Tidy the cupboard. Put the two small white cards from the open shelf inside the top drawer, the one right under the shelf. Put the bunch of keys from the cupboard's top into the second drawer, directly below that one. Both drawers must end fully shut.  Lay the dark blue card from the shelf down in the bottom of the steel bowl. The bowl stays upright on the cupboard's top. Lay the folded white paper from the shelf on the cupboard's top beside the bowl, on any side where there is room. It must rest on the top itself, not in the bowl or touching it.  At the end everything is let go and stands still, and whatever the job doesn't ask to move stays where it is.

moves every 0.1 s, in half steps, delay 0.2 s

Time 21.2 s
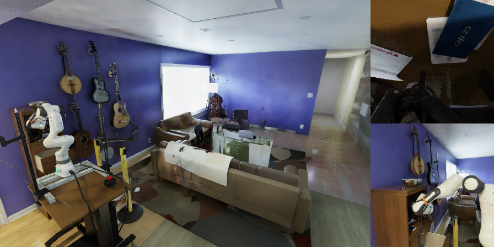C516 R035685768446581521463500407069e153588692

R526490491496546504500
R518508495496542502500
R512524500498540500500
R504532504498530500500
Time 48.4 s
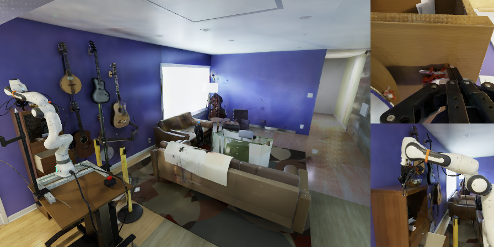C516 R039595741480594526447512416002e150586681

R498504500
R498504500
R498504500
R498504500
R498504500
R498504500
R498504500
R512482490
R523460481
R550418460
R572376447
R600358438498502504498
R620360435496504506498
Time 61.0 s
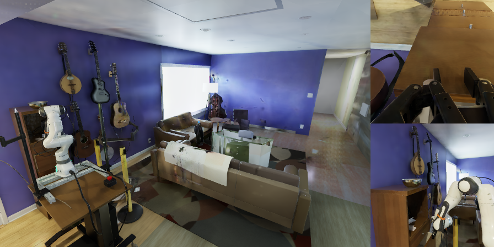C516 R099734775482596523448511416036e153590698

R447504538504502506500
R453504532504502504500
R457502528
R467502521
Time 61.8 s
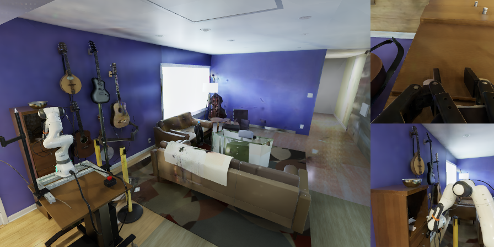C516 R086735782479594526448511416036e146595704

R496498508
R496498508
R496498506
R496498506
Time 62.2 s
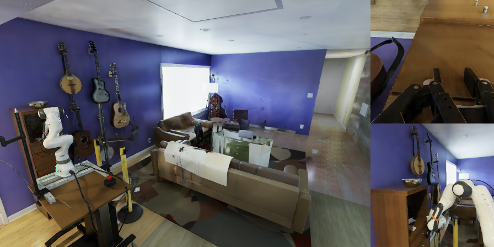C516 R086735783479594526447511416036e146595704

R496498506
R496498506
R496498506
R496498506
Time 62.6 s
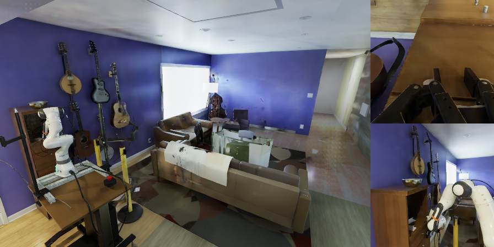C516 R086736783479594526446511416036e146595704

R496498504
R496496504
R496496504
R505500480498500500500
R514502455494500498500
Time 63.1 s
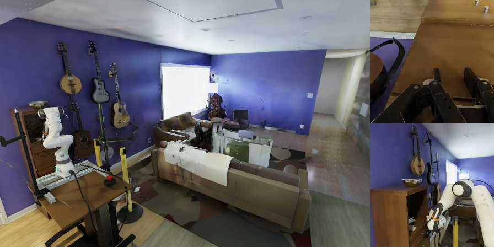C516 R086736783479594526446512416036e146595703

R538494408488500496500
R563488363484498493500
R593468328484498493500
R615446309484498493500
R627426309486498495500
R631416315488498496500
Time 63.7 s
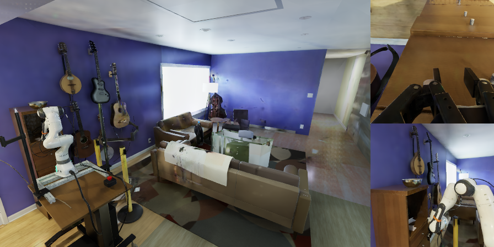C516 R090736771481596522447509416036e150592698

R606412342492500500500
R579412365496500502500
R519420417500500506500
R469430463504500508500
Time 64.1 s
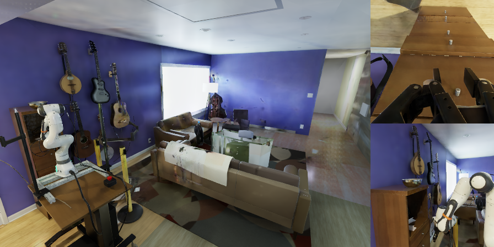C516 R101725752481596519448506415036e165583682

R428448507504500508500
R405464536504502506500
R406482548502502504500
R412496549500502502500
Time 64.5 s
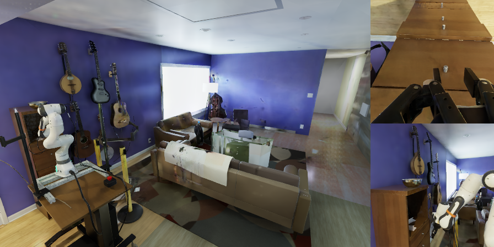C516 R093711750474594523447507415036e173581673

R434522541
R449538532498500496500
R467548519
R478550511
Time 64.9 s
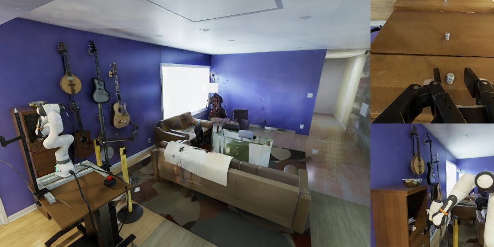C516 R078707759471592526446507416036e165582679

R492538500
R502528494
R508518488
R511512486
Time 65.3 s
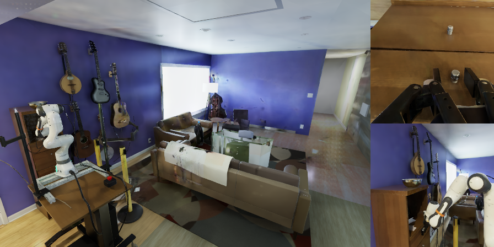C516 R073712763472592526446507416036e159584685

R511508486498500500464
R511508486498500500464
R511508486498500500467
R514506489498502500477
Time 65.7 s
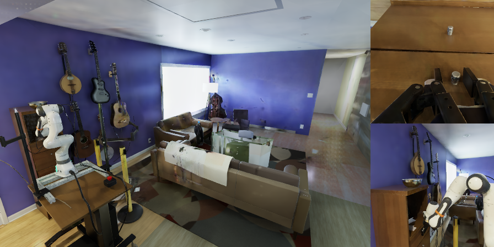C516 R073713763472593526447507416028e158585686

R514506493498502500487
R500500500500500500488
R500500500500500500488
R500500500500500500488
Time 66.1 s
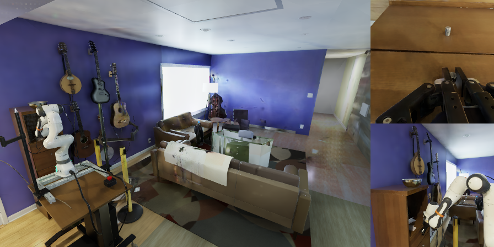C516 R073713762472593525447507415012e158585685

hold
R522500487498500498490
R541500474496500496490
R580500449494502492490
R617502425490502488490
R648502406487502484490
R668502393485502481490
R674502389483500479490
R674502389483500479490
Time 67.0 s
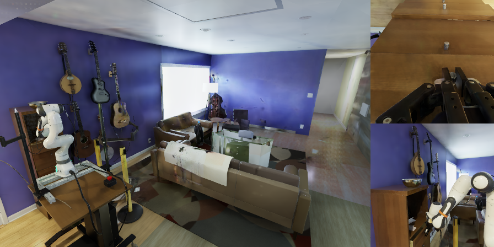C516 R082713756475594524446507416012e164583680

R658502400483498483490
R641502411485498485490
R611502428488498488490
R590502442490498490490
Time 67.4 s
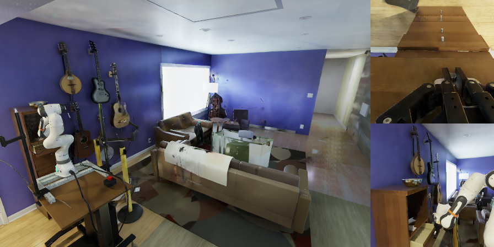C516 R101713744482597519445506416012e177581668

R562502460492498492490
R545502472494498494490
R533502479494498494490
R527502483494498496490
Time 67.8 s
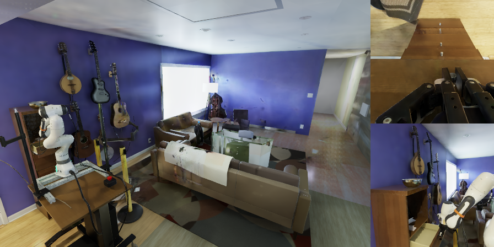C516 R110713738485598517445506417012e185581660

R525502483494498496490
R525502483494498496490
R523502485496498496490
R518502489
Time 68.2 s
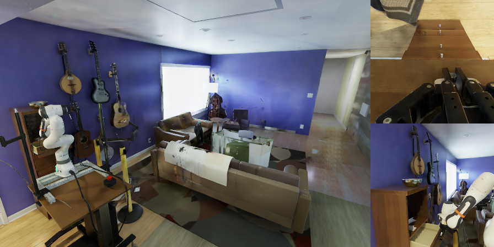C516 R112713737486598516445506416012e186582659

R512502494
R504502498
hold
hold
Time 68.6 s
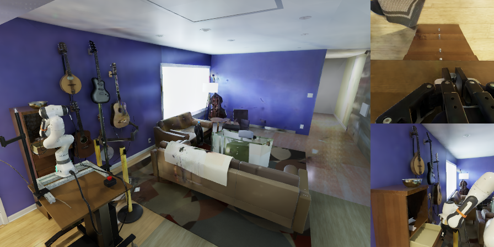C516 R114713735487598515446505416012e188582657

hold
hold
hold
hold
hold
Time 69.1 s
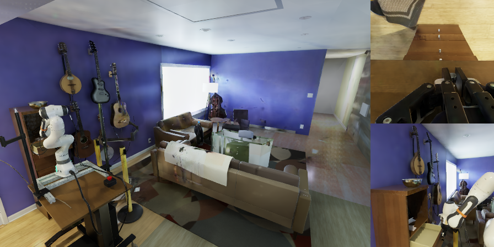C516 R115713735487598514446505416012e189582657

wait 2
R496502502500500500524
R496502502500500500524
R496502502500500500524
R494498502500500500514
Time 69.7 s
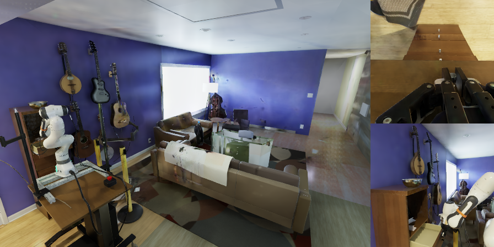C516 R115713735487598514446505416017e189582657

R492492504502500502505
R492490506
R492492504
R494494502
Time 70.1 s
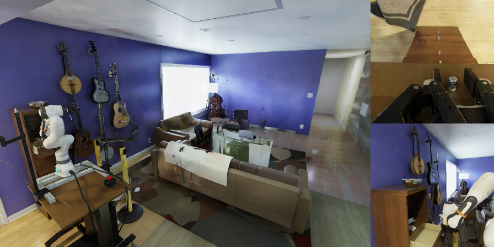C516 R115714735488598513447505416036e188582658

R496496500
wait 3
R508474492496500498500
R515452483490500494500
R527408467492500496500
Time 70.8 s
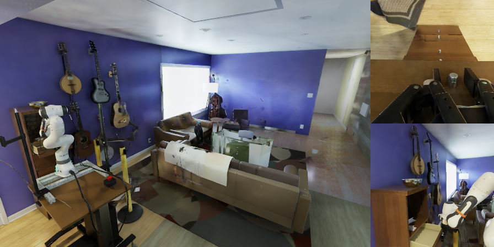C516 R114714735488598514447505416036e189582657

R536372451494500502500
R540346436500498512500
R543334424503498518500
R521346433505496520500
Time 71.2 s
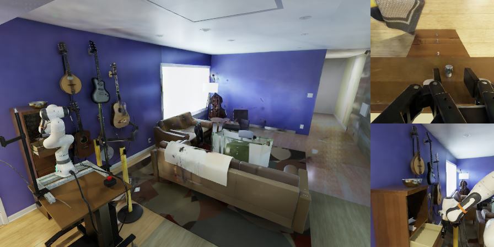C516 R117702733489599511446503416036e197586649

R498364448505496520500
R450412490503496516531
R413454525500498510531
R378498557498500504528
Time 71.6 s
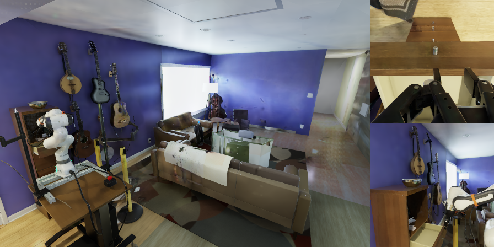C516 R117679727479597515446502416037e213598633

R353528580496502502518
R337550588496502502509
R329562591498502502500
R325566589500504506500
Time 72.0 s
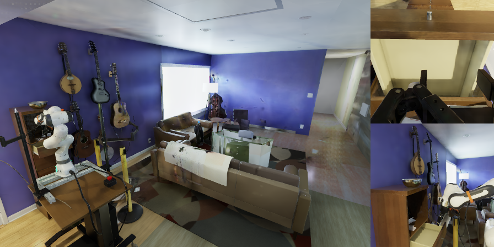C516 R102673733472594519448502415067e208593641

R325566585500504508500
R333564579502504510500
R341560574502504512500
R362552565502504510500
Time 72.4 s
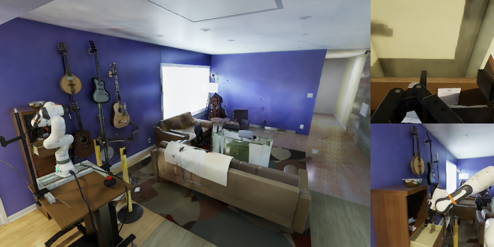C516 R079680745467592522448502414067e186582660

R382546555502504510500
R412536541500504508500
R433526531500504506500
R459516520
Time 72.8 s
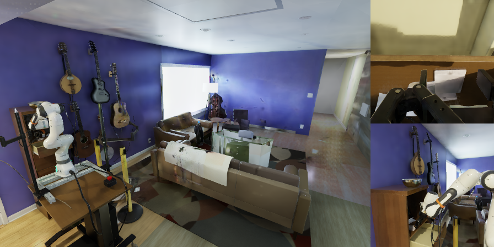C516 R060687754462589524448501414067e169581674

R474510511
R486506505
R492506502
R494506500
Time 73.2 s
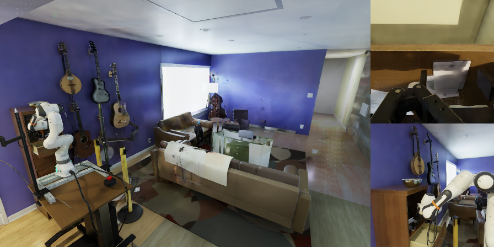C516 R054689757460588525448501415067e163582678

R494506500
R494506502
R496506504
R500504506
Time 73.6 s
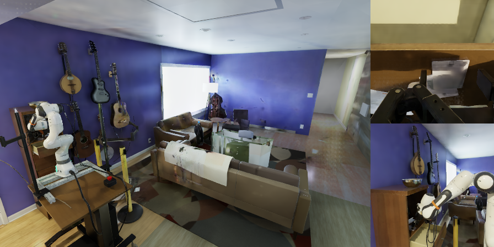C516 R054689756460588525447500415067e163583679

R502502506
R502500504
hold
hold
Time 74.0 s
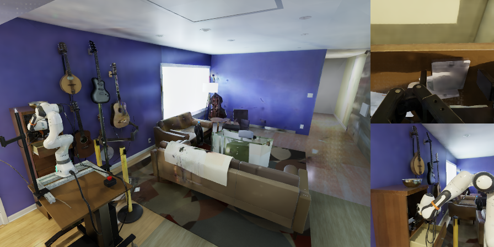C516 R053690757460588525447499416067e162583679

hold
R500510500498502496500
R498522500496504492500
R498524502496504490500
R498524502496502490500
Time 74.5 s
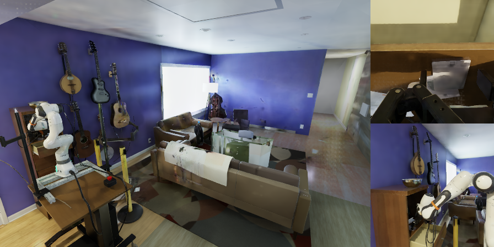C516 R053690757460588525446500416067e161583680

R498520502494500492500
R500516502494500492500
R500514500494500492500
R502512500494500492500
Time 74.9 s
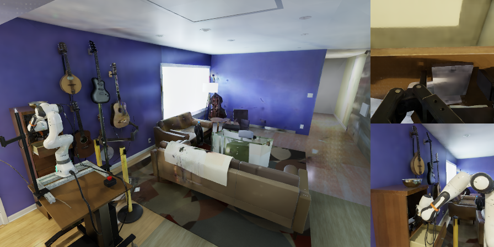C516 R052693757463589525445500416067e159584681

R502510498496500492500
R504506498496500494500
R506506496496500494500
R506506496496500494500
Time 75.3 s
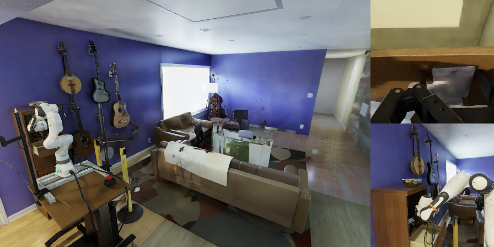C516 R051694758464590524445500416067e158584682

R508506496496500494500
R508506496496500494500
R506506496496500496460
R506506496498500496460
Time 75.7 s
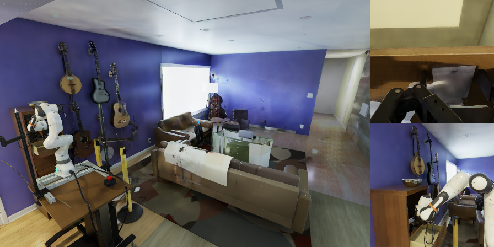C516 R051694758465591523445500416067e158584682

R506508496498500498460
R508512496498500498460
R508512496498500498460
R508512496498500498460
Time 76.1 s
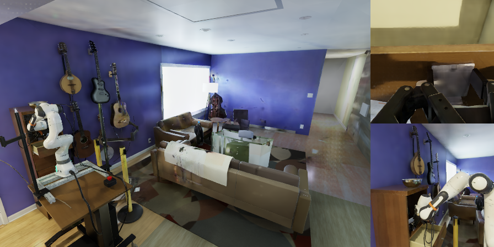C516 R051694758465591523445500416052e158584682

R508512496498500498460
R508512496
R508512496
R508512496
R508512496
R508512496
R508512496
R508512496
R508512496
R508512496
R508512496
R508512496
R508512496
R508512496
R508512496
R508512496
R508512496
R508512496
R512490494
R516468489
R545464472500502498490
R570460457
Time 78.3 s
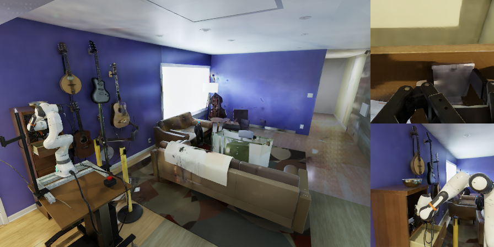C516 R051694758466591523445500416052e158584682

R608462438504506502490
R637464421506506504490
R647472416508506506490
R645478418508506506490
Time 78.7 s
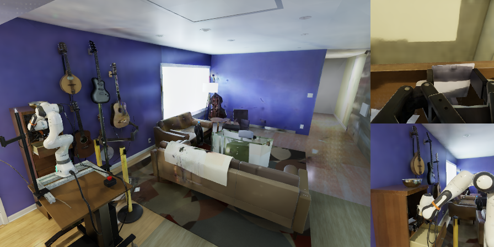C516 R060693752469593521444500417052e164582677

R610496442508506506490
R577516463506506506490
R522548499504504504490
R477576527504502504490
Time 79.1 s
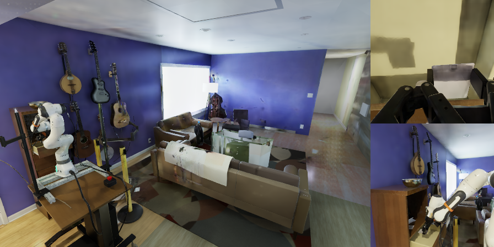C516 R078695741471594521442500418052e178581667

R448592548504502504490
R430604559502502504490
R428592559
R428574555502502506490
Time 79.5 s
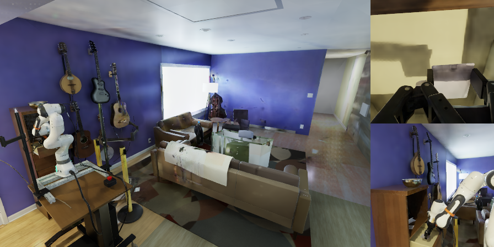C516 R080707741473594520441500419052e173581671

R438548546504502508490
R448528540506502508490
R459504532506500508490
R469490527506500510490
